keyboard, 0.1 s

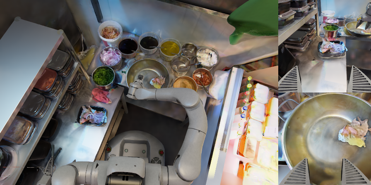R 3 1290 518, 10 90 43, 95 4 -31, 79. L -431 1129 7, 11 57 82, 99 0 -14, 119. Camera 1407, 0 94 34, 100 0 0

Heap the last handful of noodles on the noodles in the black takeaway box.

R> d10 f2 w6 k1 e3
